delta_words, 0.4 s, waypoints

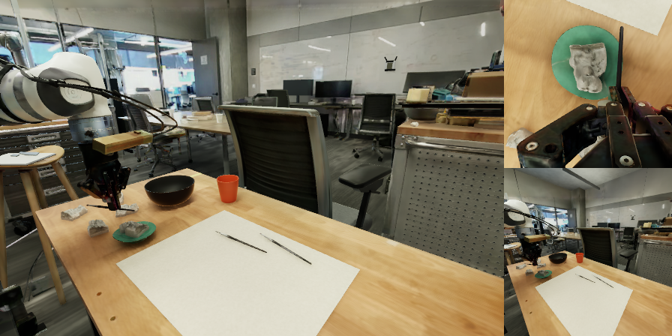R -354 277 569, 8 100 -3, -37 0 -93, 4. Camera 387, -1 31 95, 100 2 0

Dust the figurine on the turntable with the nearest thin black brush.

R right 17 up 17 away 1 tipnear 4 tipright 10 close 4
